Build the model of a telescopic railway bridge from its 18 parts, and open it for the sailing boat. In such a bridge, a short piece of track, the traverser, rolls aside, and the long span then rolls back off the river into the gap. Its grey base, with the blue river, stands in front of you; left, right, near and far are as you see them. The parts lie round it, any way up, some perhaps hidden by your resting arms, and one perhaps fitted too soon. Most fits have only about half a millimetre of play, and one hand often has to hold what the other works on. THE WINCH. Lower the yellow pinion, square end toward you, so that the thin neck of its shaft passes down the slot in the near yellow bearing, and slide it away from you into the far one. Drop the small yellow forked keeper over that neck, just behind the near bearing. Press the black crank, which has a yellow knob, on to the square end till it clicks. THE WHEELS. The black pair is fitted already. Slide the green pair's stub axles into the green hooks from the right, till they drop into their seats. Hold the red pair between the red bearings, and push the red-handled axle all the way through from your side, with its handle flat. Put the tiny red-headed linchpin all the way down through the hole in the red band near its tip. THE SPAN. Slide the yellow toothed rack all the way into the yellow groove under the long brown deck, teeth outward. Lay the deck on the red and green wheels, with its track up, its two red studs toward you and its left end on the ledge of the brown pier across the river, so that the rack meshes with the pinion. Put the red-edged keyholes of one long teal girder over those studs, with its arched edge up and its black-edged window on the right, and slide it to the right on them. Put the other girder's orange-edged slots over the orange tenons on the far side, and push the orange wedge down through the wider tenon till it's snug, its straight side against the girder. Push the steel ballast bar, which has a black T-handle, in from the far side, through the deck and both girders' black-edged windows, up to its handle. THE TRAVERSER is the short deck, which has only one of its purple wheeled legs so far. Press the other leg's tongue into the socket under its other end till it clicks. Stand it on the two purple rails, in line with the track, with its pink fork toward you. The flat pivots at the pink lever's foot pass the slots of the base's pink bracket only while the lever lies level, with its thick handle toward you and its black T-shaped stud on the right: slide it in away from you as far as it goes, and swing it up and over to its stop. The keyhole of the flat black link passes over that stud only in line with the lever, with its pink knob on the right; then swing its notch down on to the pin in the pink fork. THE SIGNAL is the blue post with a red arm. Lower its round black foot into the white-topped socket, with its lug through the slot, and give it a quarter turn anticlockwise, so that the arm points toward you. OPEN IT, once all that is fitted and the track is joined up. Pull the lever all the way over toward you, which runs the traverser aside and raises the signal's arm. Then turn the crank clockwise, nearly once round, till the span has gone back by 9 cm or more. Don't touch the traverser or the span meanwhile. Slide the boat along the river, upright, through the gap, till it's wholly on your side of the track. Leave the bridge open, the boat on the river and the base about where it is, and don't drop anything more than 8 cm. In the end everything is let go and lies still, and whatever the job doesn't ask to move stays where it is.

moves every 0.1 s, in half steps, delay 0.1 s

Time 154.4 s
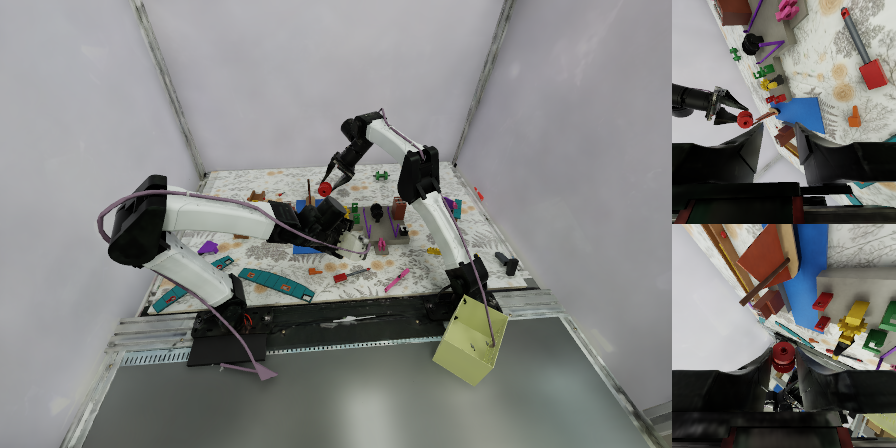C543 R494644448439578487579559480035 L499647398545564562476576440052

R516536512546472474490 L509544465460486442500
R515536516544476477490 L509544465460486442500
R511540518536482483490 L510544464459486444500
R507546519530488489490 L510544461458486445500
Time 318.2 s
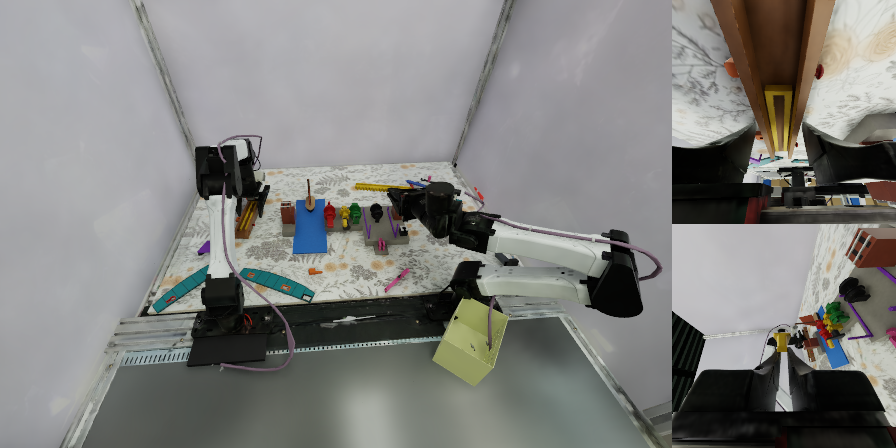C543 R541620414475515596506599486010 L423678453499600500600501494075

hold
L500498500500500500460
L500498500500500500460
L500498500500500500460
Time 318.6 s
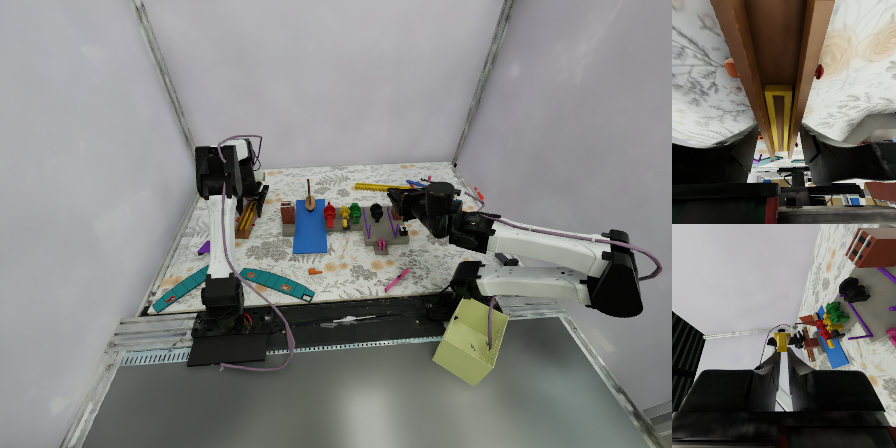C543 R541620414475515596506599486010 L423678453499600500600501494048

L500498500500500500460
L500498500500500500460
L500498500500500500460
hold
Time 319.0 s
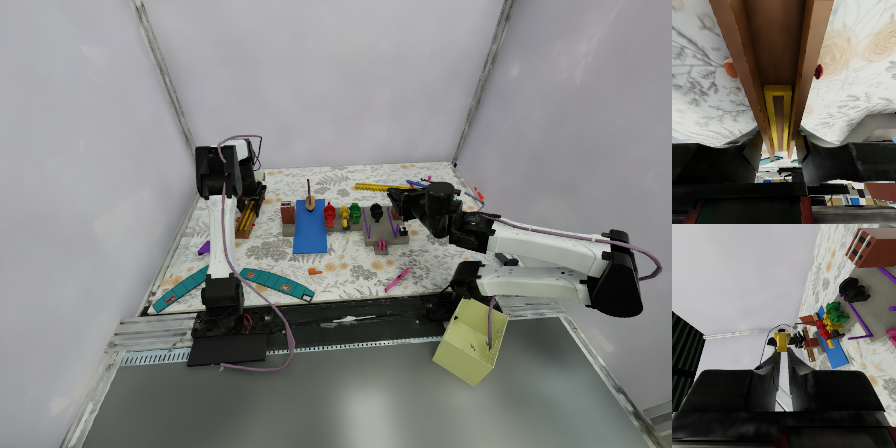C543 R541620414475515596506599486010 L423678453499600499600501494048

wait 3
L498490499
L498480499
L496462502504492501490
L495444506507486501490
L492436512514472502490
L494430519522462505490
L495430522527452505490
L491424526534448506490
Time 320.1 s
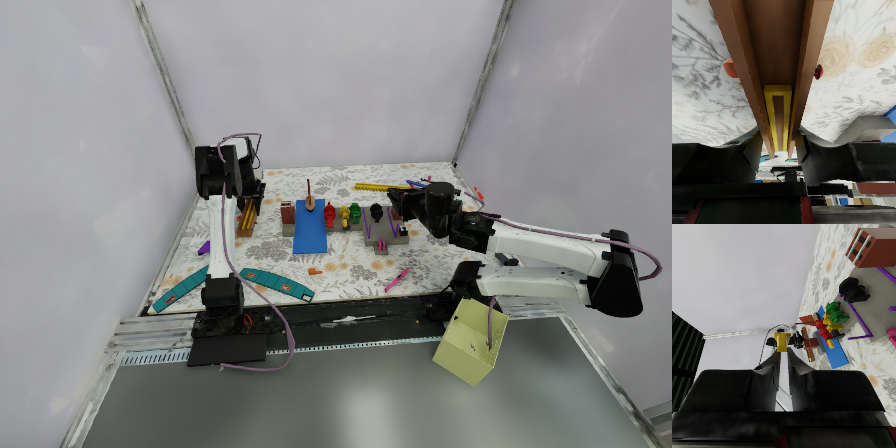C543 R541620414475515596506599486010 L424676453499600501600501506048

L487422531539444504490
L483426535540444505490
L477432539541442504490
L476436540540442503490
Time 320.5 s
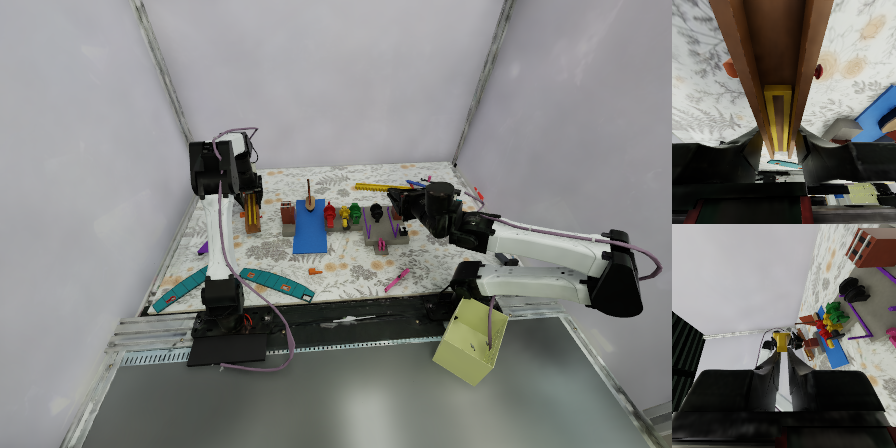C543 R541620414475515596506599486010 L425670455497599512596499529048

L475438542543442500490
L475434544545442499490
L475432544547442498490
L477426546548442496490
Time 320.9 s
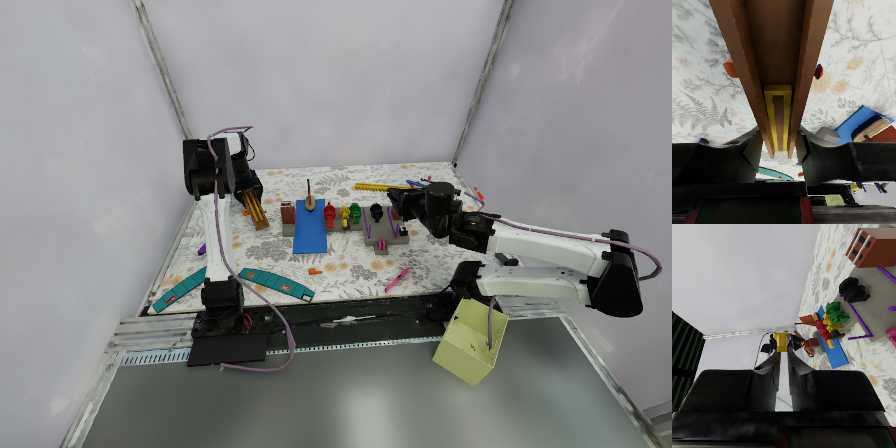C543 R541620414475515596506599486010 L425667457495597522586493550048

L478424550549444495490
L480424548551444493490
L480422548552446489490
L481420547553448487490
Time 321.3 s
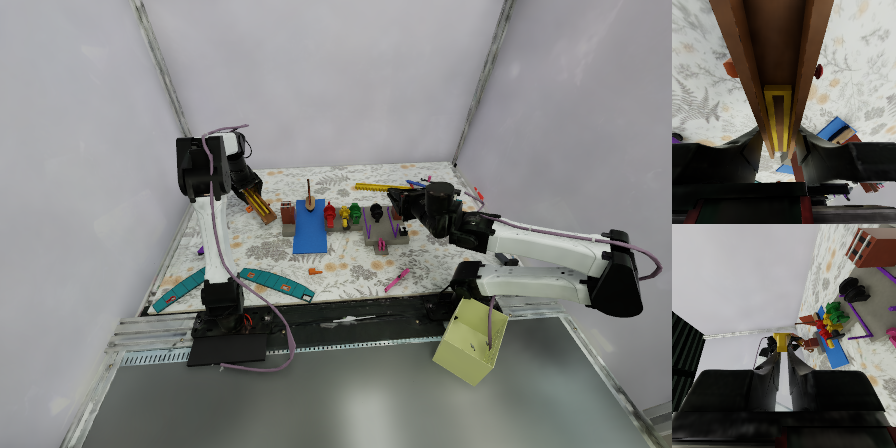C543 R541620414475515596506599486010 L425664460493594534572481567048

L484416547556448484490
L488412545557450483490
L499408544559454480490
L505404544561458476490
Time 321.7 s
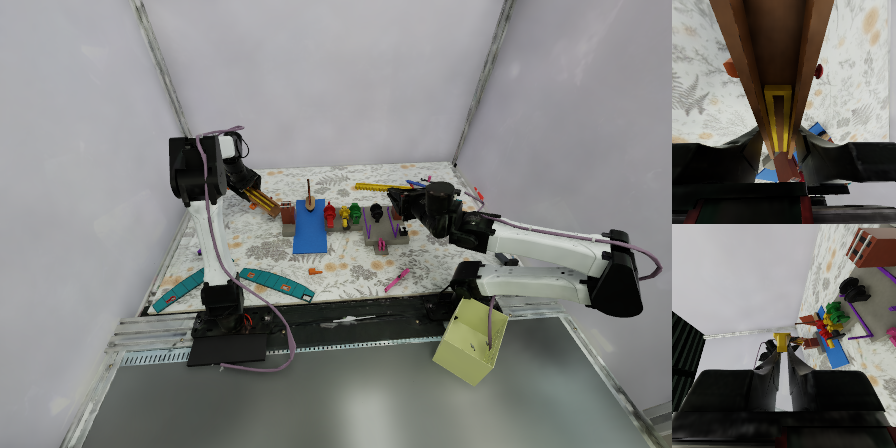C543 R541620414475515596506599486010 L426660461491589545554466577048

L517400538563464472490
L527398533566468469490
L546394523566476467490
L559388517568482464490
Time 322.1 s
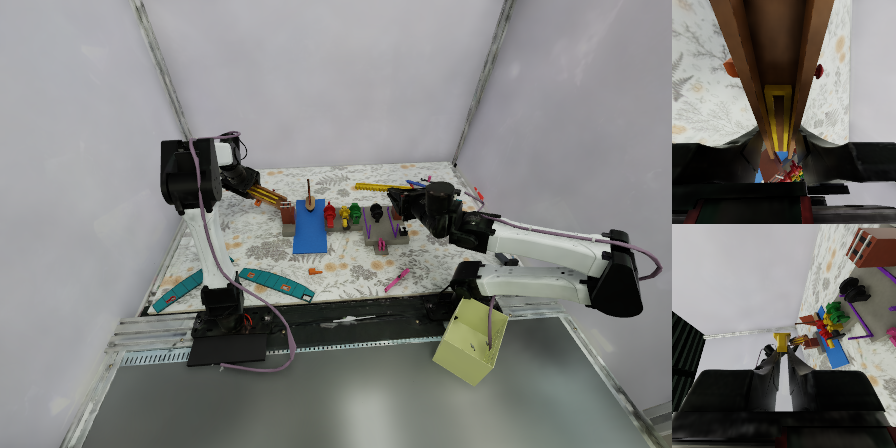C543 R541620414475515596506599486010 L428656459491581558536448577048

L580388511565494464490
L590390503564502468490
L585398499558506473490
L589410489552512476490
